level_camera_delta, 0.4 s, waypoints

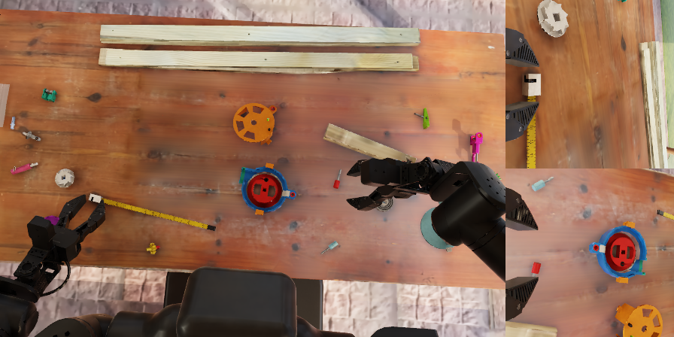R 244 997 183, -42 91 3, 7 0 100, 59. L -428 1100 160, 21 62 76, 96 1 -27, 46. Camera 1122, 0 97 23, 100 0 0

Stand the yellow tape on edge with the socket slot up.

R500500500500500500501 L500504503500500500456
